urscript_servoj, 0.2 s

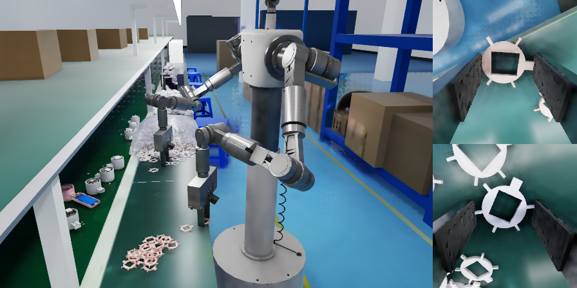R joints 148 -88 -136 -63 40 106 -118, 476 -150 15, 0 -1 -100, 37 93 -1, 49. L joints -109 -50 150 -119 -36 92 148, 373 411 17, -1 0 -100, 52 85 -1, 43. Torso joints 286. Base. Camera 538 1382 663, -20 -92 -34, -98 21 0
servoj([2.5838, -1.5388, -2.3774, -1.0972, 0.6983, 1.8467, -2.0591]) # right
rq_move(122) # right
servoj([-1.9012, -0.8766, 2.6252, -2.0761, -0.6269, 1.6002, 2.5828]) # left
rq_move(138) # left
set_torso([0.286])
set_base([0.000, 0.000, 0.0000])

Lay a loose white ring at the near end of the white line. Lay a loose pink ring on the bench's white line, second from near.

servoj([2.6091, -1.5486, -2.3575, -1.1405, 0.7067, 1.9146, -2.0265]) # right
rq_move(133) # right
servoj([-1.9469, -0.8781, 2.6235, -2.1268, -0.6666, 1.6685, 2.5426]) # left
rq_move(149) # left
set_base([0.000, 0.000, -0.0001])
